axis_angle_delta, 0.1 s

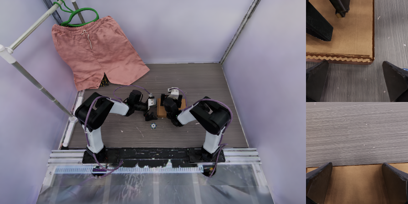R 370 -121 49, 95 -9 -30, -9 -100 0, 78. L 277 -21 31, 2 -92 -40, -100 -2 1, 89. Camera -116 -7 855, 49 1 -87, -1 -100 -1

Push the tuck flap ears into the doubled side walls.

right position: -0.5 -0.1 -1.3; rotation: -0.55 0.70 0.45 4.5; gripper: 7.8
left position: 1.8 0.6 -0.7; rotation: 0.39 -0.01 0.92 2.6; gripper: 8.8
